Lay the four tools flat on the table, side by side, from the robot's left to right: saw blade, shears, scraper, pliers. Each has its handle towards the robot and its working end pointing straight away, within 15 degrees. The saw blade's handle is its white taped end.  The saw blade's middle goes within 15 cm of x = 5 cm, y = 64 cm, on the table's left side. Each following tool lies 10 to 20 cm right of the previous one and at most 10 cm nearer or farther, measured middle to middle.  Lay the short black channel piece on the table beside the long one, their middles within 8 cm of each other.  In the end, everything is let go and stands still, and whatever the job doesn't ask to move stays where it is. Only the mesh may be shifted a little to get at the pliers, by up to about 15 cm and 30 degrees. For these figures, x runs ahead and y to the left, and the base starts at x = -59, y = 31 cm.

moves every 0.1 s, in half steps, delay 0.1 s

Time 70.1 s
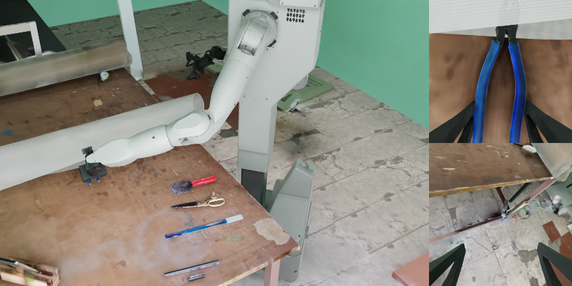C535 R464789847423560521494460592089e609782812 L372820656473579555589499546056e490746637 E500551

L529496458498490501490
L533494455499490502490
L530496460498490501490
L533488457498490501490
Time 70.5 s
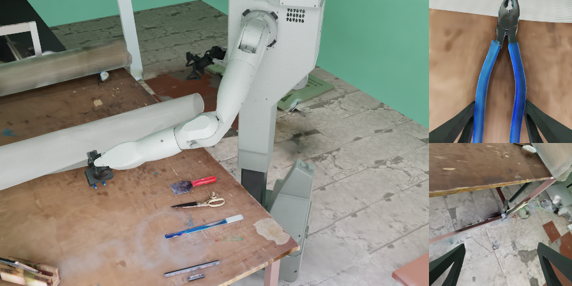C535 R464789847423560521494460592089e609782812 L378820651470579553586499551056e498745631 E500551

L529488462498492501490
L530482460499492502490
L525484464499492502490
L525472466499492502490
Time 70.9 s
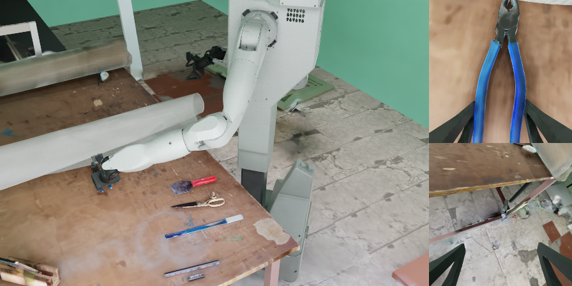C535 R464789847423560521494460592089e608782812 L386820644467580550582498557056e507742624 E500551

L515468473499494502490
L516462470499494504490
L511464472499496504490
L512462476501496504490
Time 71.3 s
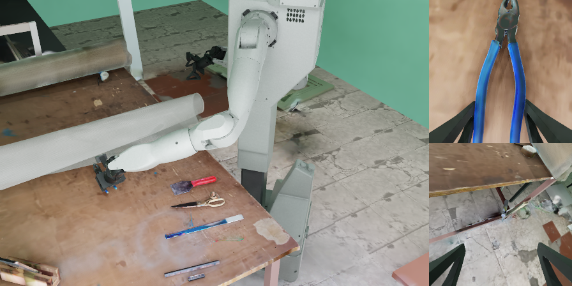C535 R464789847423560521494460592089e608782812 L391817639465580548579498561056e513738618 E500551

L514468475e524484483
L503472489e514492490
L494482495
L490488501
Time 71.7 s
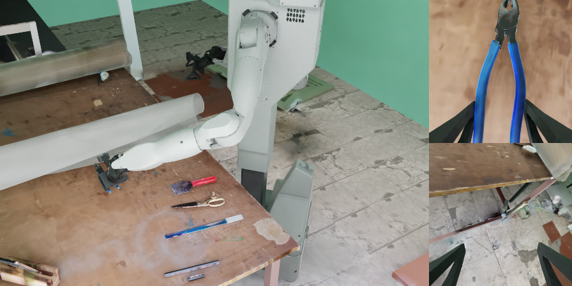C535 R464789847423560521494460592089e608782812 L395813635464580548578498563056e517735615 E500551

L487484500
L485482498
L487484498
L489488499
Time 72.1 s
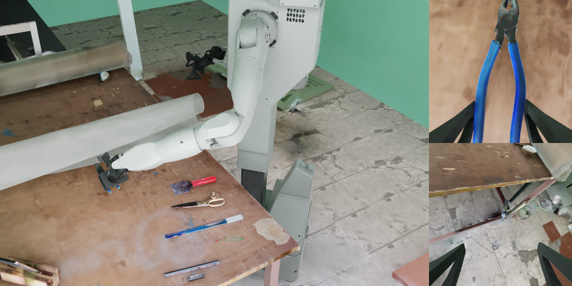C535 R464789847423560521494460592089e608782812 L394813635464580548578498563056e517735615 E500551

L494494500
L496498501
hold
hold
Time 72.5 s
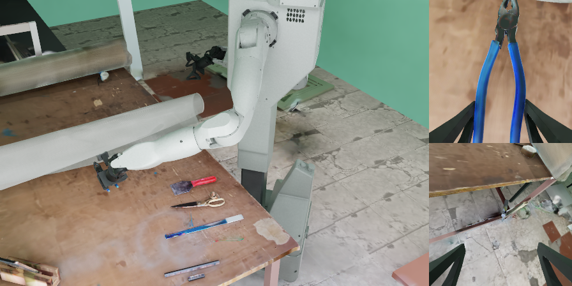C535 R464789847423560521494460592089e608782812 L394812635463580548578499563056e517735615 E500551

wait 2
L512500507500494500490
L524500512498490501490
L540504517499486498490
L550522515498488494490
L556524519500486494490
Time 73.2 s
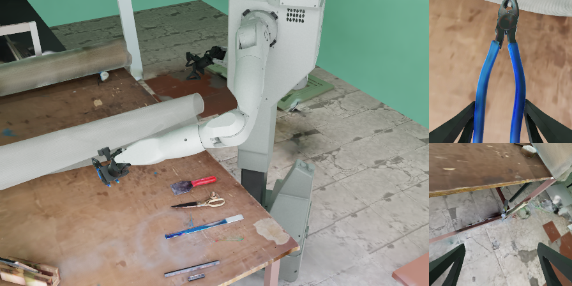C535 R464789847423560521494460592089e608782812 L395807637457579545573502568056e522734613 E500551

L546522516501488496490
L550512521501486498490
L541512513499488496490
L555508524501482498490
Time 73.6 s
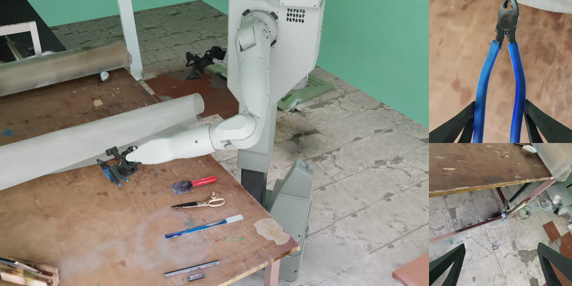C535 R464789847423560521494460592089e608782812 L402808640454579540566501575056e533736613 E500551

L576512532501474496490
L588506543504468499490
L608524550504468493490
L610522547502464493490
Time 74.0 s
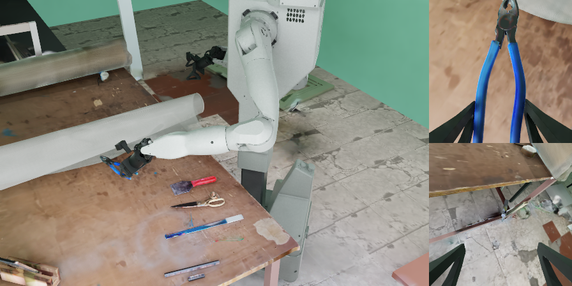C535 R464789847423560521494460592089e608782812 L413806646446579531552501585056e548742617 E500551

L608510548501462498490e630568581
L608500550502458499490e632570597
L616500556502454499490e640570616
L630504560501450498490e648570636
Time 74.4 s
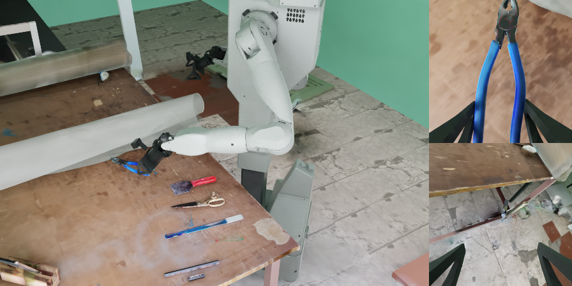C535 R464789847423560521494460592089e608782812 L427807653442579520534501594056e566751628 E500551

L639506564501446498490e656566659
L649506567501442498490e663560680
L656506571501438498490e666552700
L667508579501434498490e671538721
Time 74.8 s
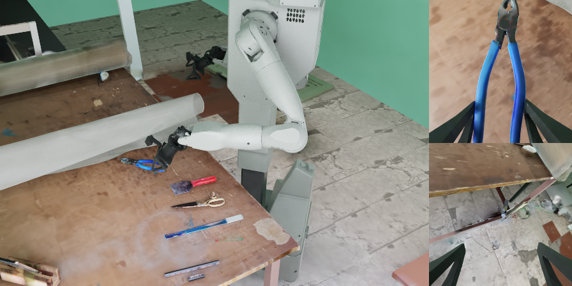C535 R464789847423560521494460592089e608782812 L440807659439579509515501599056e581758642 E500551

L678510584501430498490e676524740
L688510587501424498490e678504754
L692516588501422498490e677484759
L697520591501418498490e672464756
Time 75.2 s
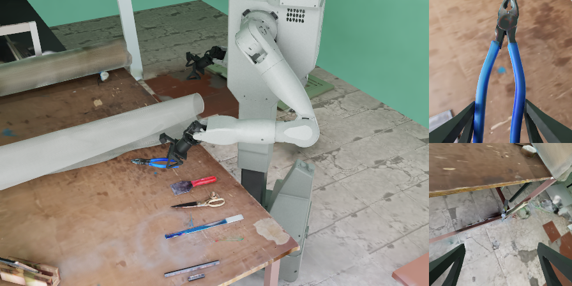C535 R464789847423560521494460592089e608782812 L454809666438579497496500600056e596762660 E500551

L677532580502426499490e651456719
L658546571501432498490e625452680
L628552554501446498490e594458631
L595554539501462498490e563466582
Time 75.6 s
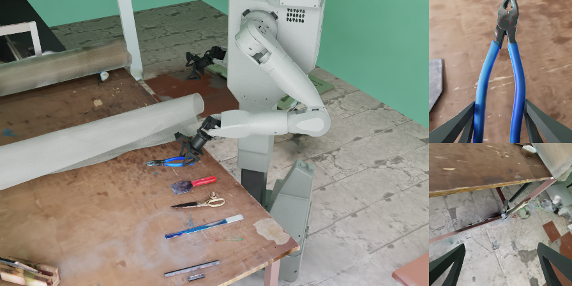C535 R464789847423560521494460592089e608782812 L470813674440578482471500596056e609760679 E500551

L555542524501482496490e532480532
L520528503
L497508488
L499510496
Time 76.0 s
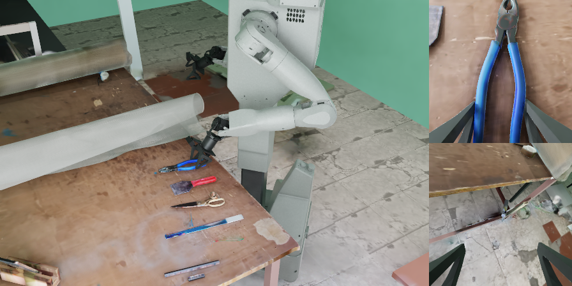C535 R464789847423560521494460592089e608782812 L480820678445580476459499591056e616756687 E500551

L502508501498500501521e499498484
L502506501498500501521e501498481
L504506501498502499519
L509510502
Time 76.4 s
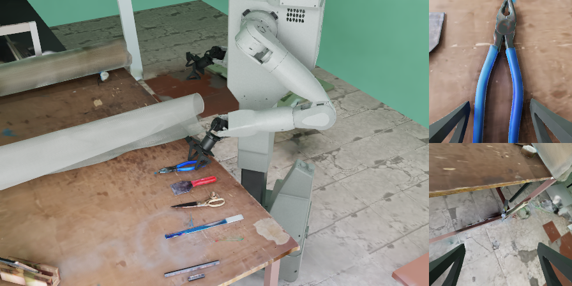C535 R464789847423560521494460592089e608782812 L478820677443578475459499591073e615756684 E500551

L509512504
L507508502
L506506500
L505506503
L504506501
L502504501
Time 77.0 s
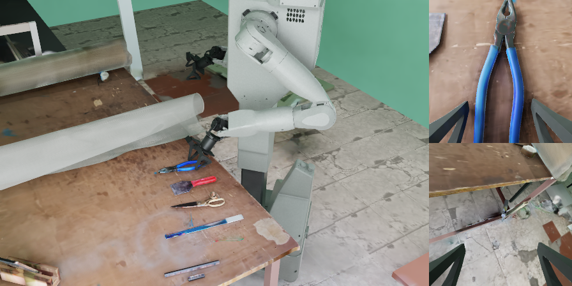C535 R464789847423560521494460592089e608782812 L478820677443578475459499591075e615756684 E500551

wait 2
L500492500
L500480500
L501456496
L500436494501500504500
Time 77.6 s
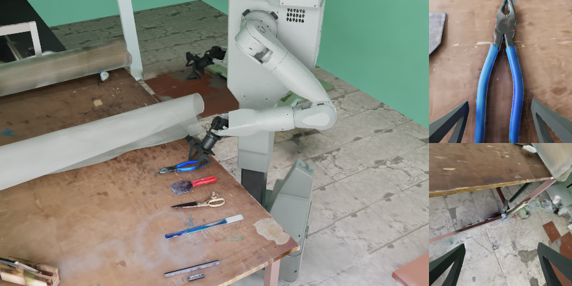C535 R464789847423560521494460592089e608782812 L479818678444579475460500592075e616755684 E500551

L503426482498500509500
L510428476496500509500
L513436467495500512500
L513442465494500514500
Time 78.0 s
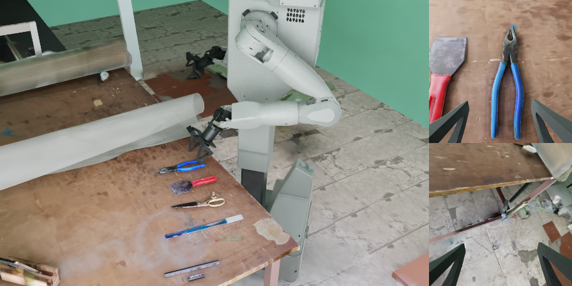C535 R464789847423560521494460592089e608782812 L480804674440576474460500592075e620750684 E500551

L513450465494500514500
L515456466495496512500
L512470478499496511500
L510480485500496506500
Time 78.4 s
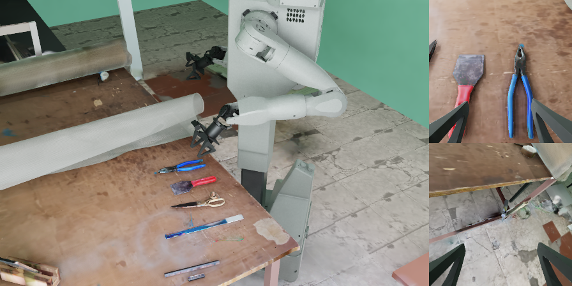C535 R464789847423560521494460592089e608782812 L482794667433569471460501592075e626746693 E500551

L502490493
L498494499
L496498501
hold
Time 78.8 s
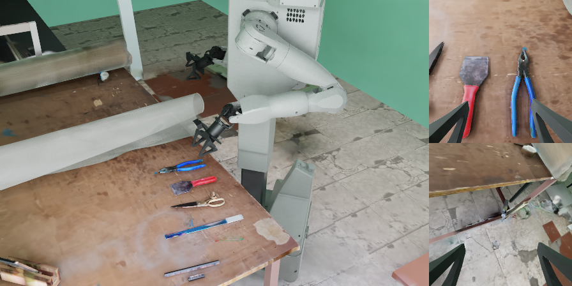C535 R464789847423560521494460592089e608782812 L483792665433568470459500591075e627745700 E500551

hold
hold
hold
hold
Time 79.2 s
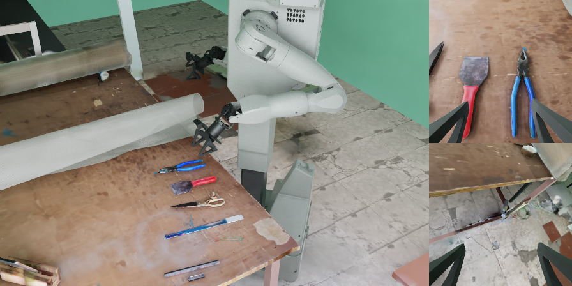C535 R464789847423560521494460592089e608782812 L483792665433568470459500591075e626745700 E500551

hold
hold
hold
hold
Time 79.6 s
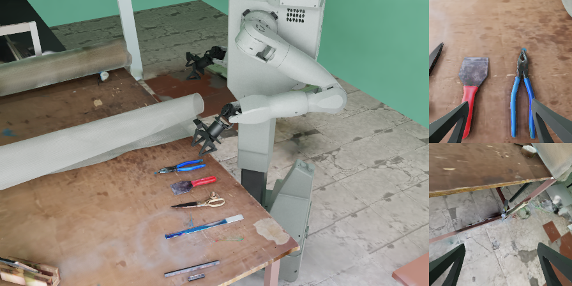C535 R464789847423560521494460592089e608782812 L483792665433567470459500591075e626746700 E500551

hold
hold
hold
hold
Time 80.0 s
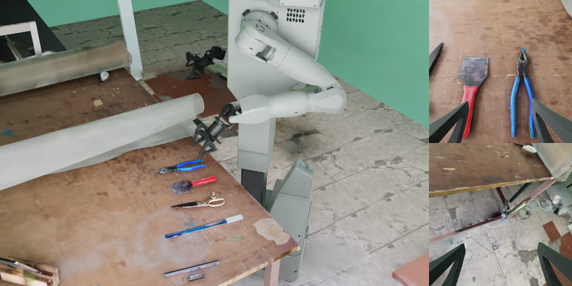C535 R464789847423560521494460592089e608782812 L483792665433567470459500591075e626746700 E500551

done
